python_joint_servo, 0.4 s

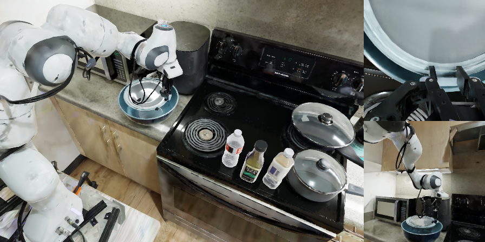R joints -13 17 -1 -112 1 130 66, 593 -151 96, 0 0 -100, 98 19 0, 31. Camera -129 -550 853, 60 27 -75, 42 -91 1
arm.servo_j([-0.235, 0.293, -0.017, -1.955, 0.011, 2.262, 1.145])
arm.gripper.move(0.031)

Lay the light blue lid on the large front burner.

arm.servo_j([-0.241, 0.293, -0.015, -1.945, 0.013, 2.250, 1.130])
arm.gripper.move(0.000)
